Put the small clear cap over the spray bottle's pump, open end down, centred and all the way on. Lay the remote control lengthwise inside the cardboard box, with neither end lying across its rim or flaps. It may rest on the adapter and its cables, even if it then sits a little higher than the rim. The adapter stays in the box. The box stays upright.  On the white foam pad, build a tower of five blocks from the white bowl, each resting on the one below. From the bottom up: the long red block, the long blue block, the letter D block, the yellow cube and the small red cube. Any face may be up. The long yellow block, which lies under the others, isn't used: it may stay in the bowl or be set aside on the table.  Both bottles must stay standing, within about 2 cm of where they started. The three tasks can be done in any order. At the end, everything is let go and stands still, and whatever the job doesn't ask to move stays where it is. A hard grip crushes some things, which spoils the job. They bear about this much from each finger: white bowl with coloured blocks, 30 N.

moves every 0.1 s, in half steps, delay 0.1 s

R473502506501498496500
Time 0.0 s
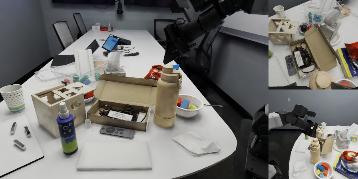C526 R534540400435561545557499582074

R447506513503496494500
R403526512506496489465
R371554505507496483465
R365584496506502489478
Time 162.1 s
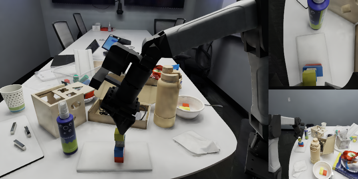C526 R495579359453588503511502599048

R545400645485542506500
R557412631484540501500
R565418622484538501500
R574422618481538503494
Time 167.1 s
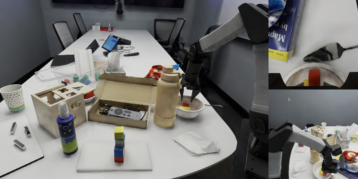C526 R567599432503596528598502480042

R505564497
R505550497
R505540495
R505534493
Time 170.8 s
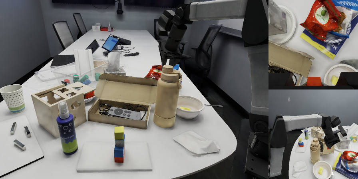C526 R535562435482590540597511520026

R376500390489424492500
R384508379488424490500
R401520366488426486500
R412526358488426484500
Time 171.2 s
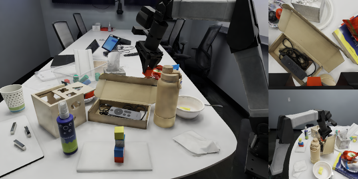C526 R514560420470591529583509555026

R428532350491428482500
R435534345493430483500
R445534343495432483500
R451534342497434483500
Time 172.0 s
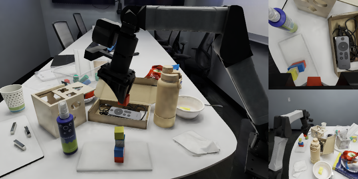C526 R493567370471596506528502596026

R493538410503462494500
R496544439501472496500
R497534471500484498500
R492516488500492502500
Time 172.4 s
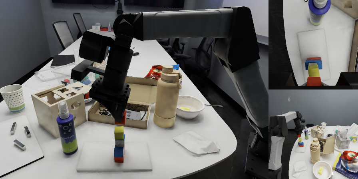C526 R493572354474597502509500600026

R488504496499494504500
R490504498
R492504499
R494504497
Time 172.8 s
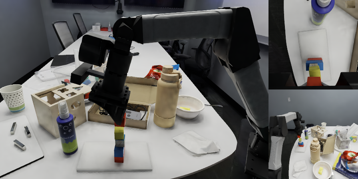C526 R492573354474596502507500600026

R494504497
R498504498
R500504498
R500504498
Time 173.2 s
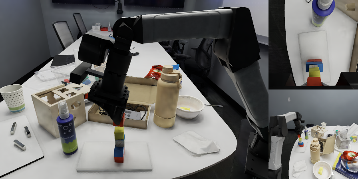C526 R492573354472596502506500600026

R502504498
R502504498
R502504498
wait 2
R500508502
R499514504500500502500
R499520504
R499520504
R493506503501500508500
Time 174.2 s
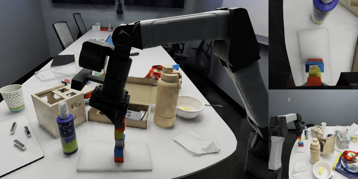C526 R493578354475597501505500600026

R489496504500500510500
R489490504500502510500
R489492504501502508500
R491492505501502508500
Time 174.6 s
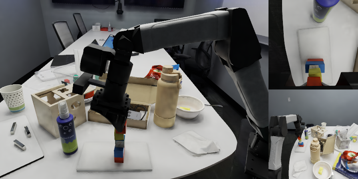C526 R493579354475597501505500600026

R491494505501502508500
R491494505501502508500
R491496505501502508500
R489496504501502506500
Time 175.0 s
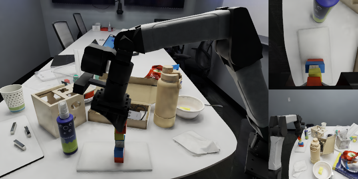C526 R493579354474597501505500600026

R489496504501502506500
R489496504501502506500
R489496504501502506500
R491496505
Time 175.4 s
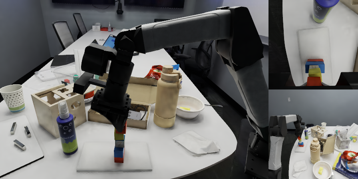C526 R493579354474596501505500600026

R493496505
R497498504
R500498502
R502498502
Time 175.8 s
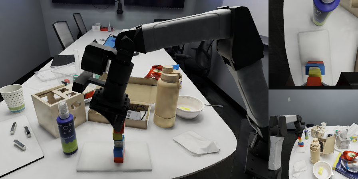C526 R492579354471596501505501600027

R504498501
R504498501
R504498501
R504498501
R504498501
R504498501
R504498501
R504498501
R504498501500500498526
R504498501500500498526
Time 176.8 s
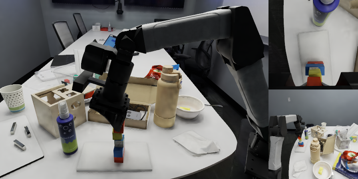C526 R492579354471596501505501600030

R504498501500500498519
hold
hold
hold
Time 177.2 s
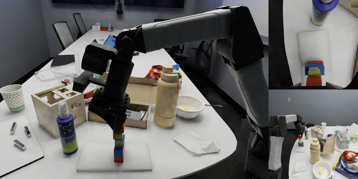C526 R492579354471596501506501600053

hold
R498480500
R500462500
R504444499
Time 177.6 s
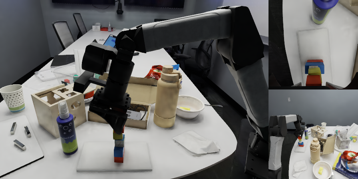C526 R493578354472596501506501600053

R509438497
R531426495
R550410494
R554408493
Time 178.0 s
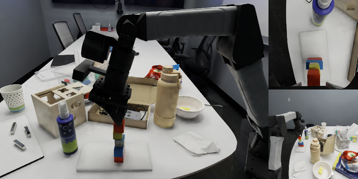C526 R494570354472596501506501600053

R548408494
R531434495
R519464497
R511486496
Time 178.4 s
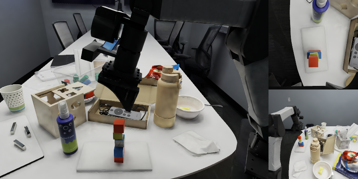C526 R500559354471596501506501600053

R505492497
R500492498
R498492498
R498492498
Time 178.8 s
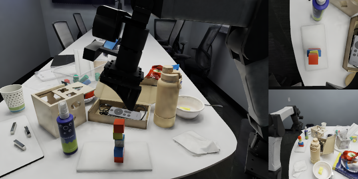C526 R501559354473596501506501600053

R498492498
R498492500
R498492500
R498492498
R498494498
R498496500
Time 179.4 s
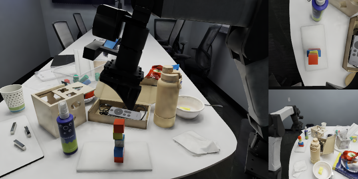C526 R501558354472596501506501600053

hold
hold
hold
hold
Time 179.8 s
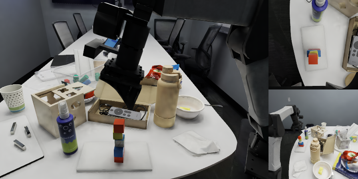C526 R501557354472596501506501600053

hold
hold
hold
hold
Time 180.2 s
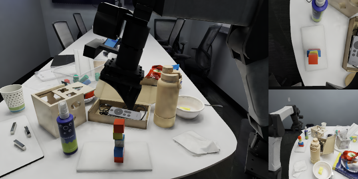C526 R501557354472596501506501600053

hold
hold
hold
hold
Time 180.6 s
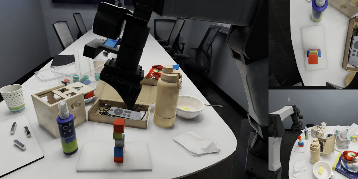C526 R501557354472596501506501600053

hold
hold
hold
hold
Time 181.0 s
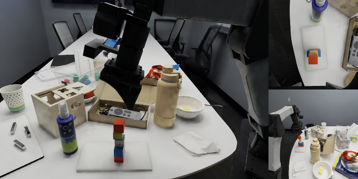C526 R501557354472596501506501600053

done
